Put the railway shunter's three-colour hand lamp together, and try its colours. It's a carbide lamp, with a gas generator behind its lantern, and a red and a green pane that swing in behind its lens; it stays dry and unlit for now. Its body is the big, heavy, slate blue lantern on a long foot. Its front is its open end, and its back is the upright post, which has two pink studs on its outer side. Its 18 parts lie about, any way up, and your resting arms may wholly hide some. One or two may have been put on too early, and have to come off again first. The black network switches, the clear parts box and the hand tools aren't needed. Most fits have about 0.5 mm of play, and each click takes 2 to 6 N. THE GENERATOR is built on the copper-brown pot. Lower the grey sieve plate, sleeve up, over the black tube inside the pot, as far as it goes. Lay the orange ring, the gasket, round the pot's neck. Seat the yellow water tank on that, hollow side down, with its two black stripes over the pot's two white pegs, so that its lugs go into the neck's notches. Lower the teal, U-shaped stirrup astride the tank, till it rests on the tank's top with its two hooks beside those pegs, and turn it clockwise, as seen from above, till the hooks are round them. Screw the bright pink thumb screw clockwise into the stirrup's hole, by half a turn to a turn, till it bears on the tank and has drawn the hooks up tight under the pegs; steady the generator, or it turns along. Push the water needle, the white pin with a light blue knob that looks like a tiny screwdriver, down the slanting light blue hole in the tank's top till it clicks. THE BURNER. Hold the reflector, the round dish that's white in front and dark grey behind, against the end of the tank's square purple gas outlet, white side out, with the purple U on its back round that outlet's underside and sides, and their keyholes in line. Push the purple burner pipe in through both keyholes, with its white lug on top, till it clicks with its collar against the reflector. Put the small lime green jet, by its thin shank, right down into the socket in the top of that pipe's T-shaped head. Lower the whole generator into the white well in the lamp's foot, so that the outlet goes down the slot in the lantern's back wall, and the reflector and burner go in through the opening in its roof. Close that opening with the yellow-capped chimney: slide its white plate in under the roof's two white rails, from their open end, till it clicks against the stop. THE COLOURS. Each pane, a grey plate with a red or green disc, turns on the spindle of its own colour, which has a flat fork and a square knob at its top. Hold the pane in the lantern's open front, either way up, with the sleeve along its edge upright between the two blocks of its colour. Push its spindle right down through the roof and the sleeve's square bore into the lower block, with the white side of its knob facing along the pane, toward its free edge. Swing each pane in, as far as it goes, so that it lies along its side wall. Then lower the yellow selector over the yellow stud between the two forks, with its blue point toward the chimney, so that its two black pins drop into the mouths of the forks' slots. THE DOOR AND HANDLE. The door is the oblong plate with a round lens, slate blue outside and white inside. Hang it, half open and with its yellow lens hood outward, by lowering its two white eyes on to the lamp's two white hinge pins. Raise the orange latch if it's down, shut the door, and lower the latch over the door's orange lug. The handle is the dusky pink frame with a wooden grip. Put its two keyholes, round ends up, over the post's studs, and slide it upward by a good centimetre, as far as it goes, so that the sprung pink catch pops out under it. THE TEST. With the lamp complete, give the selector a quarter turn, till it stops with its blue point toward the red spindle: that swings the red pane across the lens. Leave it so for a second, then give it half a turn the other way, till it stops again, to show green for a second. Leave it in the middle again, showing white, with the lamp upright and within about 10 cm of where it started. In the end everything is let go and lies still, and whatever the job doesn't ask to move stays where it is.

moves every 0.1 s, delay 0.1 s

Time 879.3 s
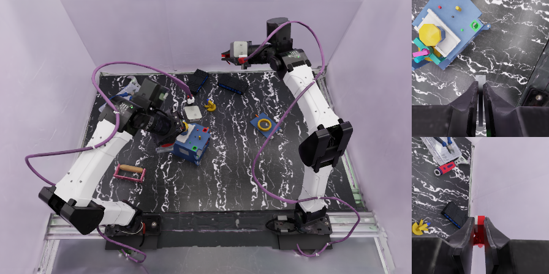C560 R509655415406522526502428569010 L473676347550583523532507406005

R499493500502497503490 L499502496
R499493500502497503490 L499502496
R499493500502498503490 L499502496
R499495501501498502490 L499501497
